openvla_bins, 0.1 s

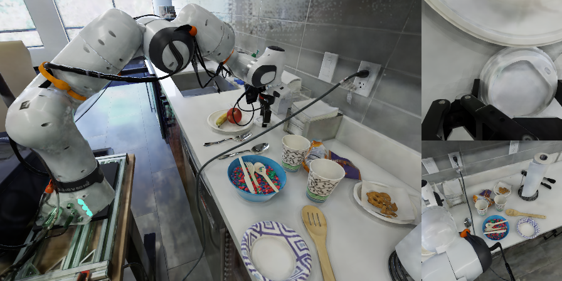R 255 -93 1007, 2 74 68, 6 -68 73, 85. Camera 506, -3 -83 -56

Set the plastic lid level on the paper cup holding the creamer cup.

127 118 117 129 131 131 209
